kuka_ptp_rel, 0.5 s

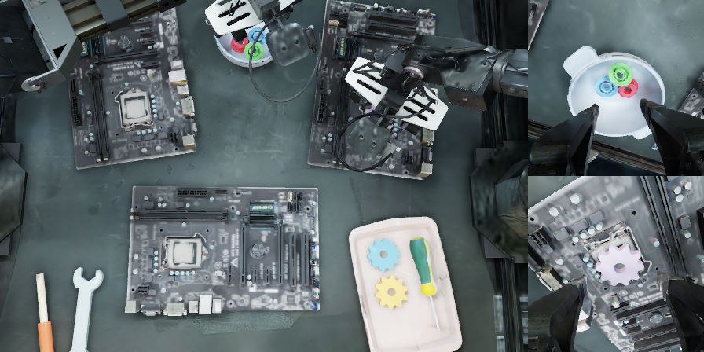R joints -30 -1 37 0 55 -87, 142 -217 48, -1 -2 -100, 53 85 -2, 67. L joints 29 42 -38 1 86 87, 268 -4 90, 0 0 -100, -51 86 0, 41. Camera -122 2 865, 19 -3 -98, 0 -100 3

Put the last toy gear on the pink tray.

R: PTP_REL {A1 -0.16, A2 2.06, A3 0.04, A4 0.28, A5 -1.18, A6 -0.78}
R: GRIP(67.4)
